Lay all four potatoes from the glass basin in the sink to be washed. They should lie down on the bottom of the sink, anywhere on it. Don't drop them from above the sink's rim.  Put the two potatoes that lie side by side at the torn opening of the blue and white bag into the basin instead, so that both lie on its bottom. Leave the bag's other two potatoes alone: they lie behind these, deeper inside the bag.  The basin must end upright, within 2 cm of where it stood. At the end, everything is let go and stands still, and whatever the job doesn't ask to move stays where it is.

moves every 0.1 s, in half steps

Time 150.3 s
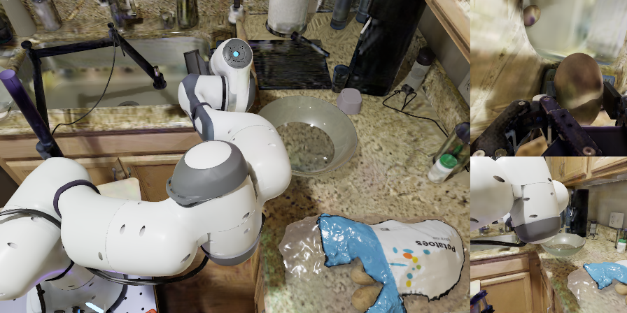C553 R480689473479573565481432571050e494622318

R467516580517518507490
R464520589516520509490
R473514578514516506490
R474516585512516505490
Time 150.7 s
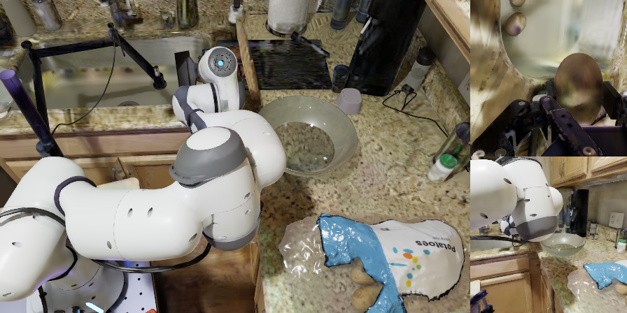C553 R473694480480569569489428569050e493624326

R475518589511516503490
R471524596511518503490
R479518584510514502490
R477514594516510494490
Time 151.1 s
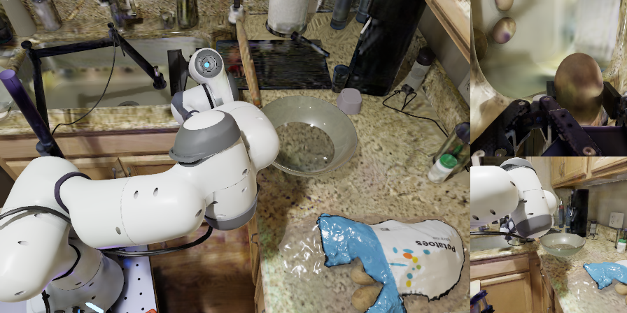C553 R467698488484568572495427568050e492625336

R478508601519506485490
R479508599521504484490
R474496591525494480490
R470484581530484476490
